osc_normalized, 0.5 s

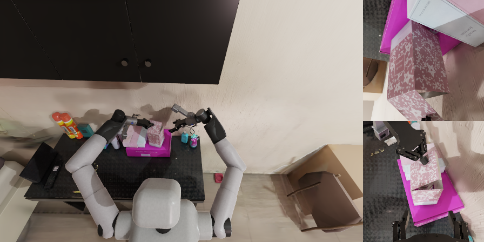R 569 -8 341, 22 70 -68, 94 -34 -5, 70. L 610 137 308, 37 -70 -62, 89 47 0, 0. Camera -107 -45 1167, 66 -2 -75, 0 -100 3

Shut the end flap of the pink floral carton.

[-0.007, 0.004, -0.001, 0.000, 0.001, 0.001, -0.99, 0.083, -0.064, -0.101, 0.000, 0.000, 0.000, 1.00]
